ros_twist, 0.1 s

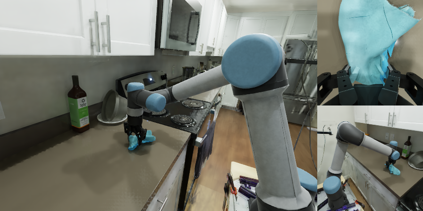R 627 -45 27, 0 0 -100, -99 16 0, 55. Camera 253 539 480, 37 -86 -34, -91 -42 7

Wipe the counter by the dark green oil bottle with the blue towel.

twist: {linear: {x: 0.003, y: 0.035, z: 0.000}, angular: {x: 0.00, y: 0.00, z: 0.00}}
gripper: {position: 0.048}
